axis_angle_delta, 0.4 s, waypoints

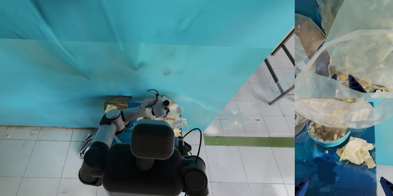R 251 -215 89, 82 12 -56, 14 -99 -1, 103. L 446 -108 135, 36 -16 -92, 14 -96 22, 19. Camera -134 -2 1277, 53 1 -85, 5 -100 3

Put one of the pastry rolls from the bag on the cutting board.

left position: 0.1 0.0 -0.5; rotation: 0.46 0.36 -0.81 0.6; gripper: 1.9
